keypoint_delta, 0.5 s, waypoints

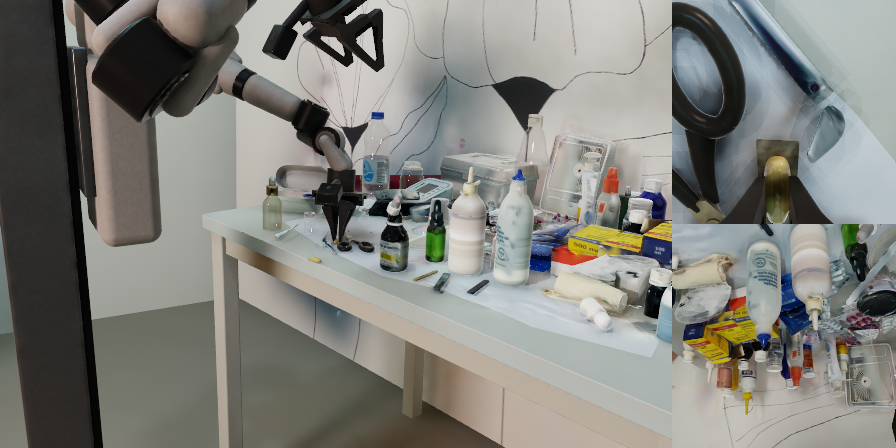R 35 32 990, 51 82 27, -44 -3 90, 89. L 8 388 1318, -5 99 -16, -97 -1 25, 9. Camera 401, 0 27 96, 100 -1 0

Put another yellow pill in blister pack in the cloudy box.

L497478513511500499493500503
